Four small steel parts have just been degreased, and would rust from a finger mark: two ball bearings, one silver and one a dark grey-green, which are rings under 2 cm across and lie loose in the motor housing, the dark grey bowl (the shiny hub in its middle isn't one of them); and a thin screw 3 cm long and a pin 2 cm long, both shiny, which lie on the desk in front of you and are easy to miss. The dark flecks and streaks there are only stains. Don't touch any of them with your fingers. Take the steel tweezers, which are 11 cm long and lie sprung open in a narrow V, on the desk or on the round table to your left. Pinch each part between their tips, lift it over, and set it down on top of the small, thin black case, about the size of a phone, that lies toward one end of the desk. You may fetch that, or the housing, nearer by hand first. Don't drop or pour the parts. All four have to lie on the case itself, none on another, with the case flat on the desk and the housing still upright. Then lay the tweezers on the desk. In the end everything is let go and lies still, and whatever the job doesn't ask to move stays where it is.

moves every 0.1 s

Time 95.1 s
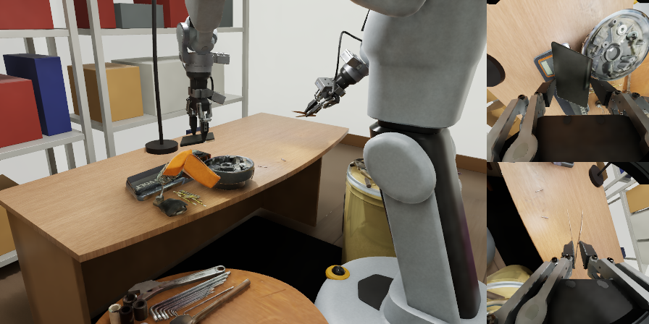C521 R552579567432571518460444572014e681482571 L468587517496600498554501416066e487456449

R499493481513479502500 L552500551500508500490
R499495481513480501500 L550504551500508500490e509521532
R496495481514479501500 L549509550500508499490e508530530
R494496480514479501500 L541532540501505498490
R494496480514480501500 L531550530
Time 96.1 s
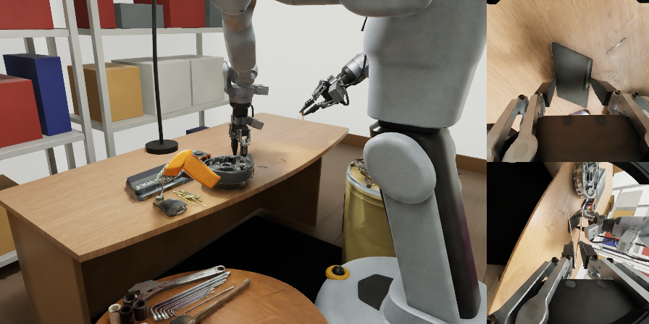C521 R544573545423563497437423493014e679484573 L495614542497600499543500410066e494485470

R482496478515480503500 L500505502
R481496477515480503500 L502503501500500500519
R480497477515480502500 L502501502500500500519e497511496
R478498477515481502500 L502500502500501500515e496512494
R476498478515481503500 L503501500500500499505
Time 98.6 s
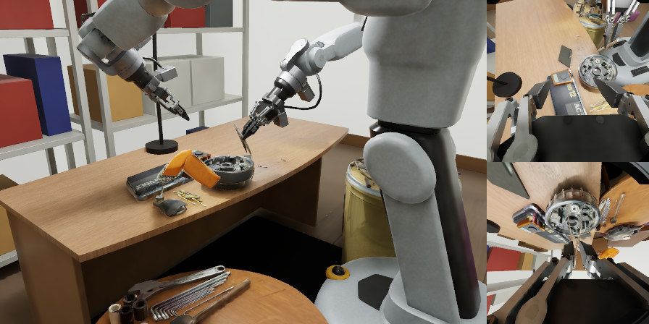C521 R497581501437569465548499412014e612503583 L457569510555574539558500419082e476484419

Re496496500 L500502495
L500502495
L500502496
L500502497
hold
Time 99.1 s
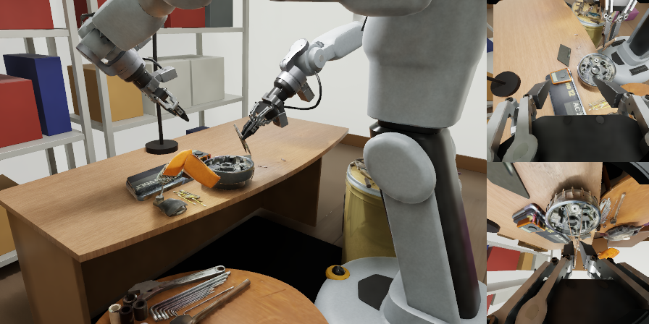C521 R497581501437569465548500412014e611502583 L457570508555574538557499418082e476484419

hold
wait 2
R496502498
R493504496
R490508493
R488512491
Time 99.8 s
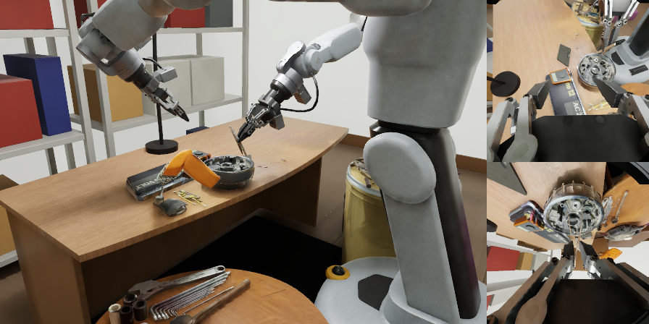C521 R493583499437569465548500412014e608504582 L457570508555574538557499418082e476484419

R492514494
R497514499
R500513501
R501511499
R501508499
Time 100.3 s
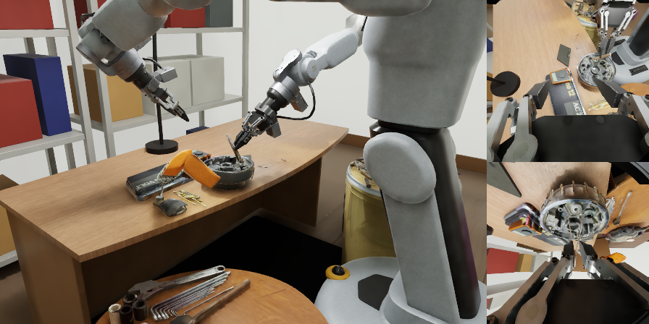C521 R492589498437569466547500412014e605506580 L457570508555574538557499418082e476484419

R501506500
R501503500
R501502499
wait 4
R501500499
R502500499
R502500499500500500494
R501501499500500500494
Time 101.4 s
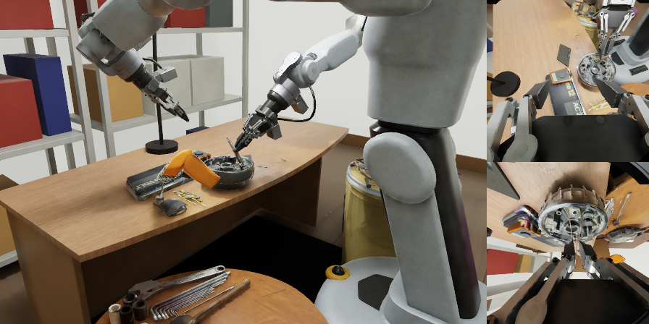C521 R492590497437569465548499412012e605507580 L457570508555574538557499418082e476484419

hold
hold
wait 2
R500495500
R500490500
R500481500
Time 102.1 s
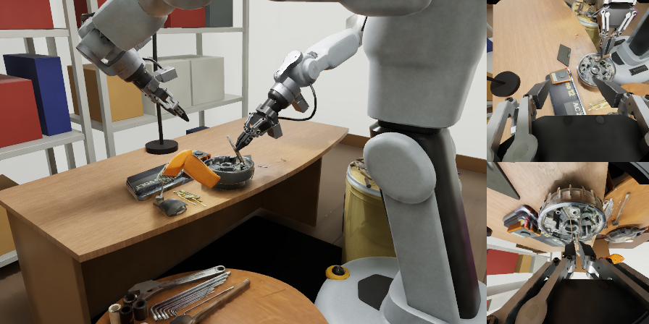C521 R493588497437570465548499412011e605506581 L457570508555574538557499418082e476484419

R498475501
R498478500
R499484499
R500492500
R499495500e498494501
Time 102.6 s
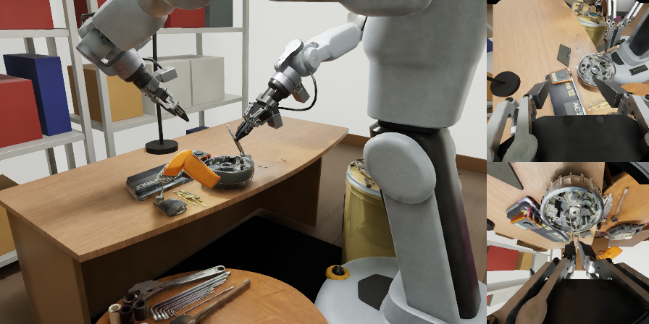C521 R493581498437569465548500412011e606503582 L457570508555574538557499418082e476484419

R499498501e497495501
R499498500
R499498499
R499498499
R499498499
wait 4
R497500509500501500500
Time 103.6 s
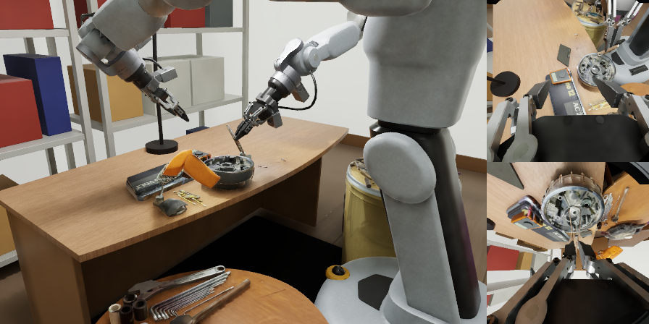C521 R492581498437569465548500412011e605502582 L457570508555574538557499418082e476484419

R494500518500503500500
R488500538500506500500
R484501551500508500500
R481507560501509500500
R481512558501509500500
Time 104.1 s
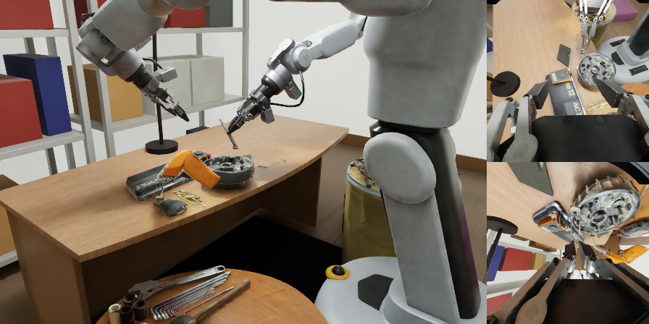C521 R486582517433569472538499408011e609500583 L457570508555574538557499418082e476484419

R486522546501506500500
R490529535
R496537525
R496537521
R498529514
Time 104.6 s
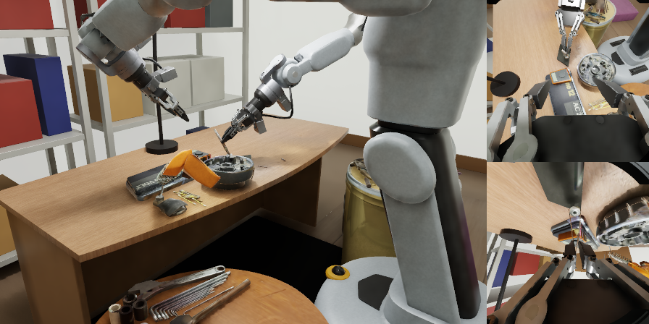C521 R481595531432569475535500406011e608504582 L457570508555574538557499418082e476484419

R499521509
R500511504
R501507502
R501504501
R502504501
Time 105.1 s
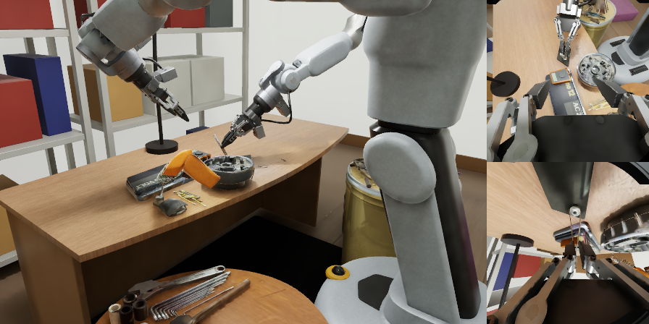C521 R480599532432569475535500406011e607505582 L457570508555574538557499418082e476484419

R502503501
R502503501
R501503501
R501503501
R501502501
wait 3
R500500500500500500504
hold
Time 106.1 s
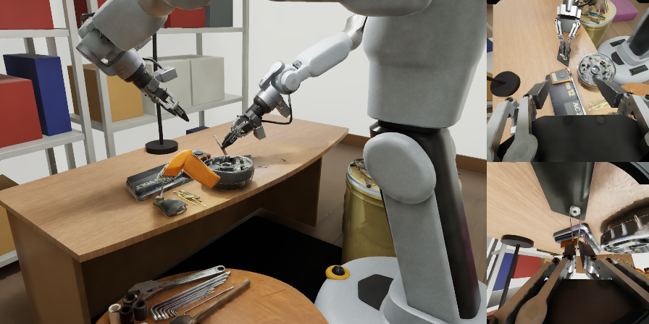C521 R481599532432569475535500406012e607505582 L457570508555574538557499418082e476484419

hold
hold
R500491500
R500481500
R500458497499503500500
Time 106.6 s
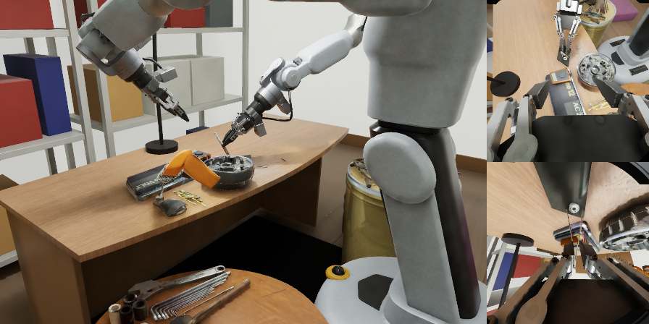C521 R481595532433570476534500406014e608504582 L457570508555574538557499418082e476484419

R500440494499505501500
R508450467500504502500
R518470443500504501500
R528490424498503499500e494525492
R528495423498503500500e488531488
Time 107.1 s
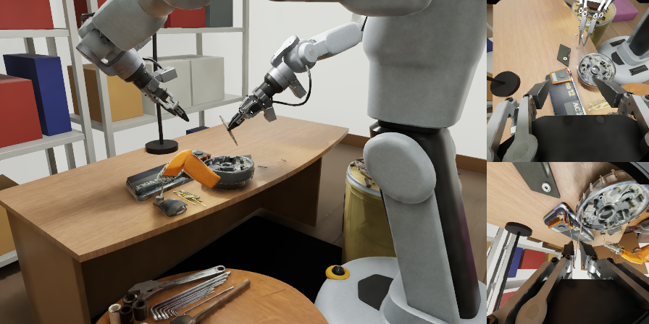C521 R488579514430569484523501403014e609505582 L457570508555574538557499418082e476484419

R524502434
R521507443498500500500
R514510465
R510510475
R504505491
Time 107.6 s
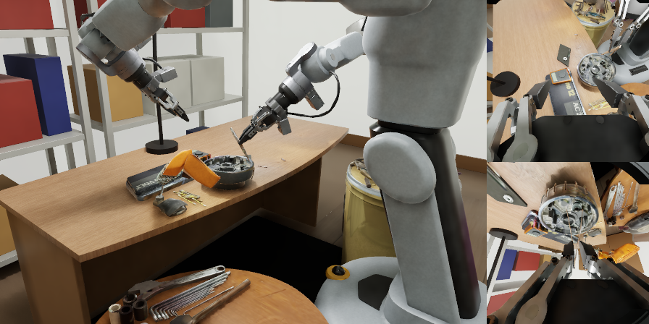C521 R495583494430569483522499402014e604515577 L457570508555574538557499418082e476484419

R501501497
hold
hold
R496501499
R493503498
R492507498
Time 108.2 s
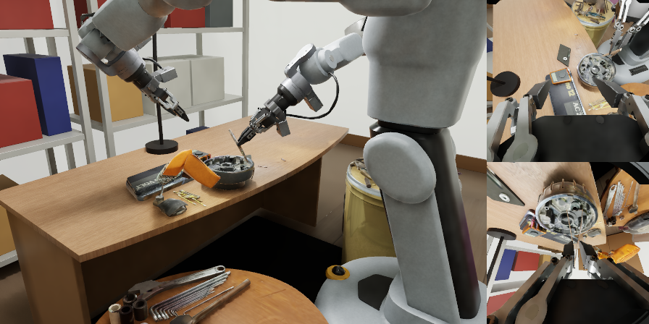C521 R493584494429569483522499402014e602516576 L457570508555574538557499418082e476484419

R492511498
R495512499
R498510500
R500507500
R501505499
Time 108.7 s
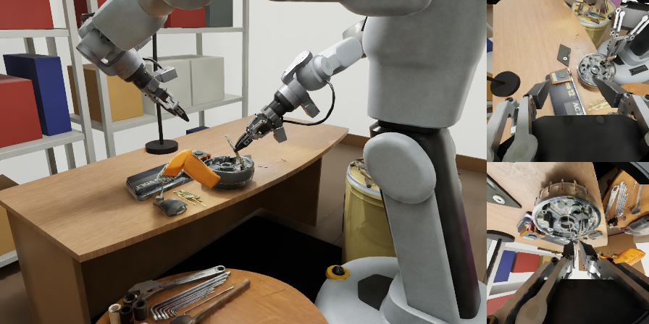C521 R492588493429569483522499402014e601517575 L457570508555574538557499418082e476484419

R500502499
R500501500
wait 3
R500500500500500500493
R500501500500500500493
R500501500500500500495
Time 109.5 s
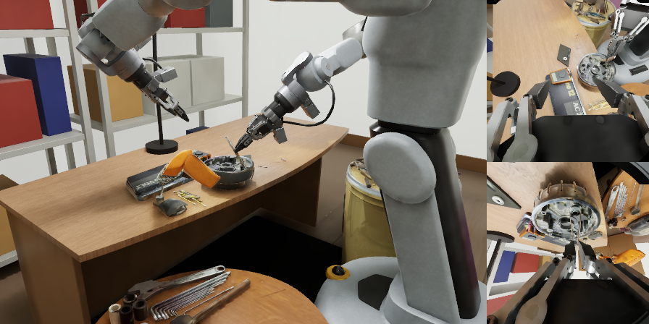C521 R492588493429569483522499402011e601517575 L457570508555574538557499418082e476484419

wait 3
R500495500500500500505
R500490500
R500481500
R499475501
R499478500
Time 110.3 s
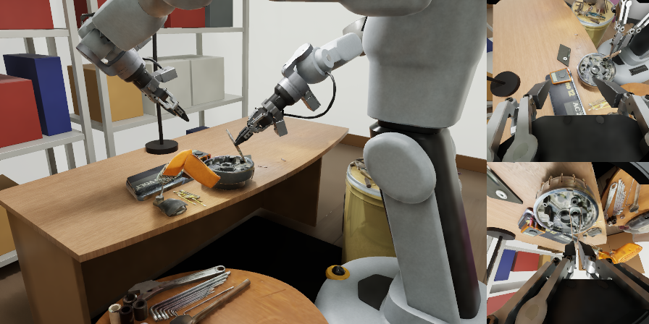C521 R492582493430569483522499402011e601515576 L457570508555574538557499418082e476484419

R499484499
R500492500
R500496501
hold
hold
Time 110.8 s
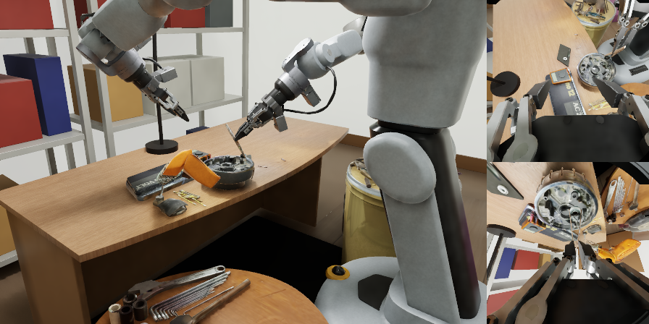C521 R492580493429569483522499402011e601514576 L457570508555574538557499418082e476484419

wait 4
R497499509
R495499519
R490500539501502500500
R487500553501503500500
R485500564501504501500
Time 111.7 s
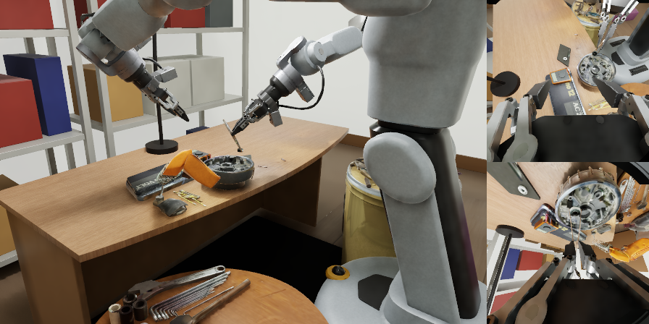C521 R489579508430569484521498402011e607509580 L457570508555574538557499418082e476484419

R484500567501503501500
R486509561
R487516555501503500500
R491527542
R493531532
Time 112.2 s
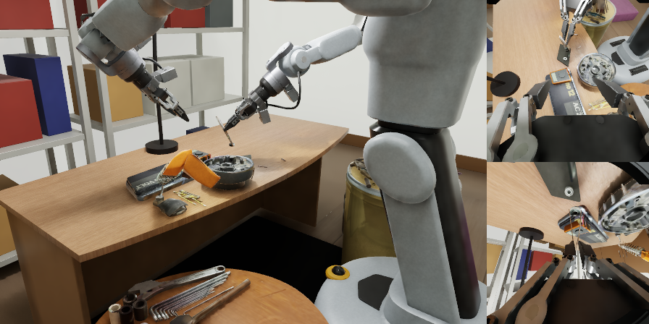C521 R482585533428568486518499402011e613505583 L457570508555574538557499418082e476484419

R496535526
R496536523
R497528516
R499520510
R500510503e501508497
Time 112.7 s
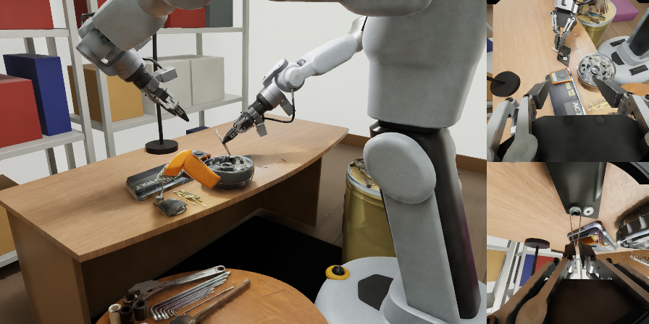C521 R481598541429569487517499402011e612508582 L457570508555574538557499418082e476484419

R500506500e502507498
R500504499
R500502501
hold
hold
hold
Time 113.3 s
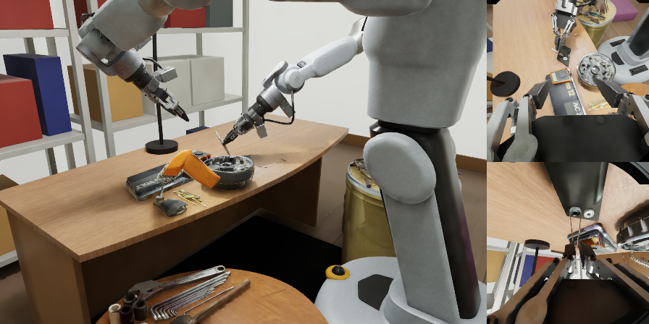C521 R481599541429569487517499402011e613510581 L457570508555574538557499418082e476484419

R500502500500500500514
R500502499
hold
R500500500500500500494
R500493500500501500491
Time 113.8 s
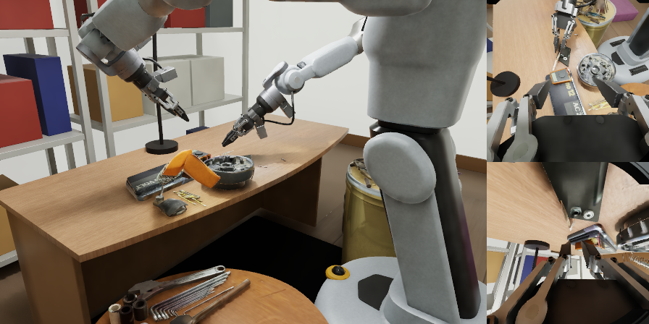C521 R481599541429569487517499401020e613510581 L457570508555574538557499418082e476484419

R499485500500502500493
R514481494500508501491
R529482489500515501492
R547495475498516500495
R553502469498516501500
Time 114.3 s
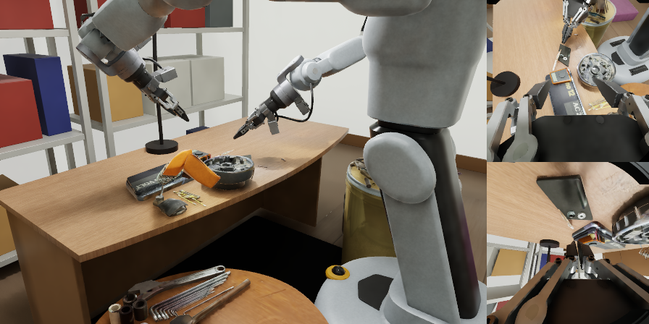C521 R493593539427568505495501400007e621513581 L457570508555574538557499418082e476484419

R549510474498514500500e525527490
R540513476498511499500e518527488
R525510486499508500500
R516507490499505500500
R507504495
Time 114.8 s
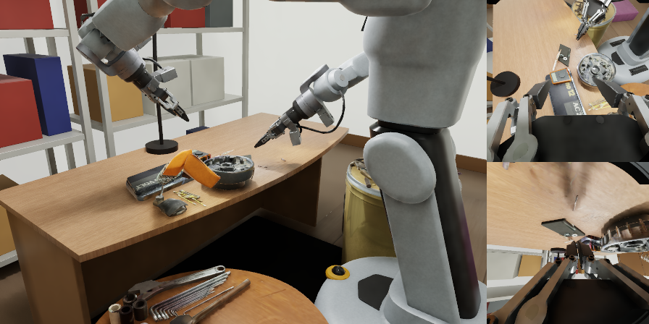C521 R508598532429568515479499402007e628522577 L457570508555574538557499418082e476484419

R503501497
R500500499
hold
hold
R493495500503498498514
R486491501505495495514
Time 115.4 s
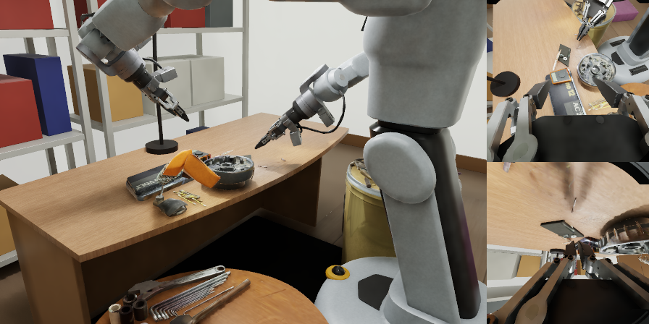C521 R507598531430570515481502402013e624522577 L457570508555574538557499418082e476484419

R469482504509491490511
R458477508513488487500
R447481512516486486500
R449494517517486484500
R452514522517486483500e428464486
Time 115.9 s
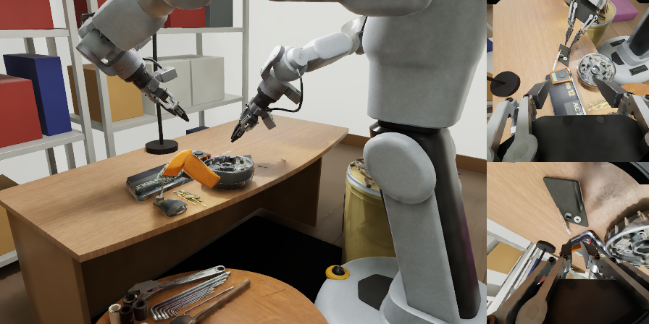C521 R487594533446582518509527404020e598513575 L457570508555574538557499418082e476484419

R455527525517486483500e421444478
R469531526513492488500
R479526525509497494500
R492526515504500496500e480491487
R496521507e483488490
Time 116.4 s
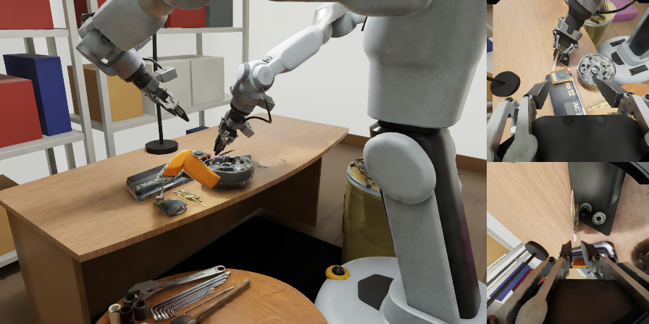C521 R475607540456587525524538411020e575500566 L457570508555574538557499418082e476484419

R497511506
R499508506
R499504502e495492498
R500502500e495491498
R500499502
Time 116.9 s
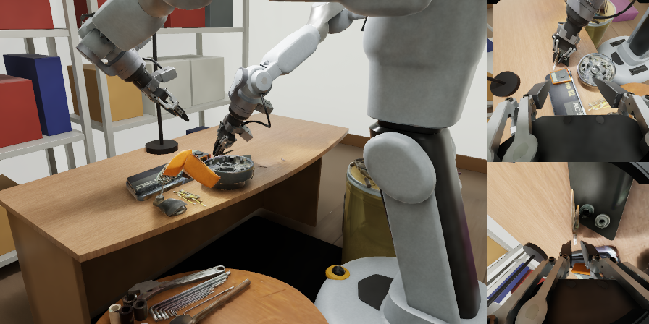C521 R474610541457586526524538411020e572497564 L457570508555574538557499418082e476484419

hold
hold
hold
R500502501
R499504501
R499507502
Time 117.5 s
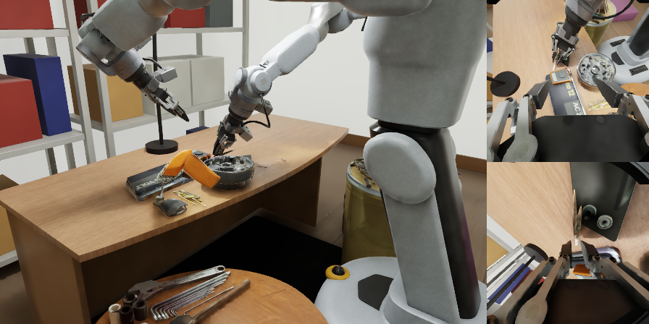C521 R474610542457586526524538411020e571497564 L457570508555574538557499418082e476484419

R498509501e493493495
R498508501e492491494
R497504503
R498502504
R499502502
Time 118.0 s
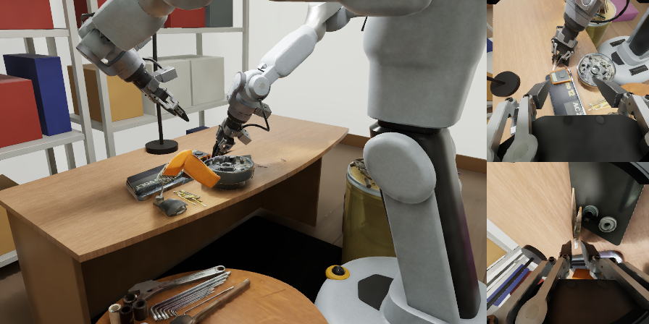C521 R473613542457586526524538411020e569496562 L457570508555574538557499418082e476484419

R499503500499499500486
R499503500499499500486e496495498
R500502501500500500491e496494497
hold
hold
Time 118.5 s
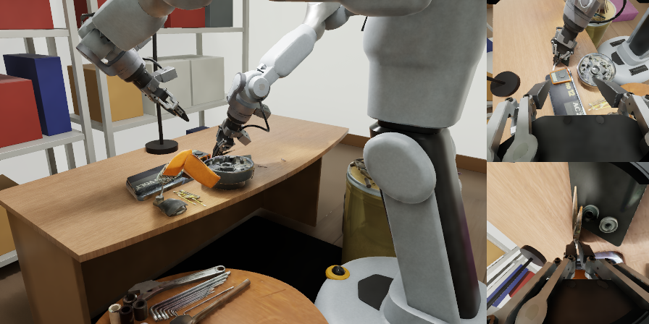C521 R473614542456587524524538411008e568494562 L457570508555574538557499418082e476484419

R500501501
R500495501
R500490502
R500482503
R499477504
R499480502
